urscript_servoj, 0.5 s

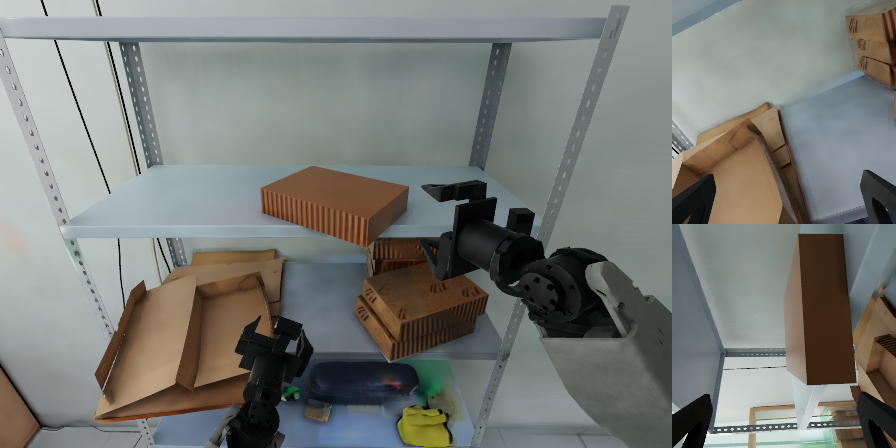R joints -31 -31 23 128 -128 20 -51, 604 -80 437, 90 42 -8, -7 -3 -100, 89. L joints 3 22 -19 -111 0 25 -15, 648 176 159, 100 -3 -4, -5 -92 -39, 89. Torso joints -39. Base. Head 0 28. Camera 147 61 664, 88 0 -47, 0 -100 0
servoj([-0.5409, -0.5478, 0.3964, 2.2324, -2.2276, 0.3418, -0.8958]) # right
rq_move(3) # right
servoj([0.0489, 0.3852, -0.3320, -1.9296, -0.0008, 0.4344, -0.2671]) # left
rq_move(2) # left
set_torso([-0.039])
set_base([0.000, 0.000, 0.0000])
set_head([0.0000, 0.4869])

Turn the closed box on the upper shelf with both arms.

servoj([-0.5411, -0.5480, 0.3964, 2.2324, -2.2284, 0.3420, -0.8956]) # right
rq_move(4) # right
servoj([0.0673, 0.5206, -0.3396, -2.0117, -0.0843, 0.4572, -0.2283]) # left
set_base([0.000, 0.000, 0.0005])
set_head([0.0000, 0.4851])
